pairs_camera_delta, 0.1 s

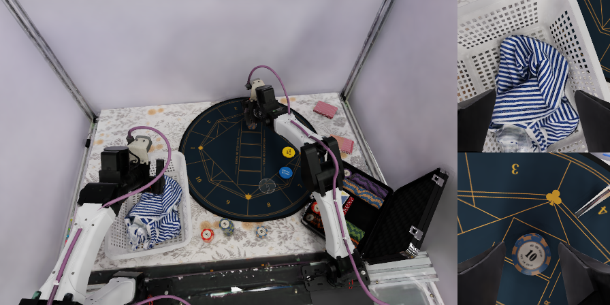R 97 -157 1106, -28 -31 91, 93 -32 18, 60. L -247 82 840, 18 -20 96, 98 13 -15, 88. Camera 930, -2 -54 -84

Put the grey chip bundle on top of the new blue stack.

R: position x=+0 y=-10 z=-16 rotation rx=+0.0 ry=-0.1 rz=-0.1 grip=+1 | L: position x=+0 y=+0 z=+0 rotation rx=+0.1 ry=+0.0 rz=+0.0
